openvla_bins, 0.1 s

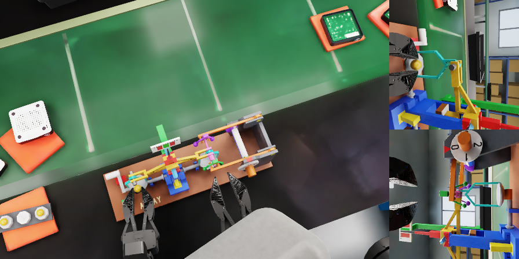R 65 115 946, -33 -93 14, -94 32 -9, 27. L -148 163 1075, -13 -84 53, 99 -12 4, 19. Camera 1142, 0 -29 -96

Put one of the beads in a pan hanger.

128 128 128 128 128 128 76 128 127 129 128 128 128 17
